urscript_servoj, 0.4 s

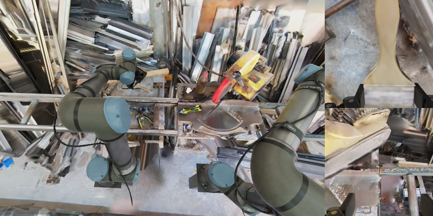R joints -130 -84 -92 -74 107 -37, 376 -690 419, 47 0 -88, 0 -100 0, 88. L joints -88 -106 -102 -58 93 121, 588 209 138, 5 4 -100, -88 48 -3, 65. Camera -101 -21 1034, 49 2 -87, 4 -100 0
servoj([-2.2625, -1.4688, -1.5992, -1.2864, 1.8743, -0.6418]) # right
rq_move(0) # right
servoj([-1.5340, -1.8518, -1.7718, -1.0101, 1.6173, 2.1042]) # left
rq_move(64) # left

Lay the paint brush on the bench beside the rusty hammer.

servoj([-1.5908, -2.0607, -1.6653, -0.8417, 1.5738, 2.7778]) # left
rq_move(182) # left
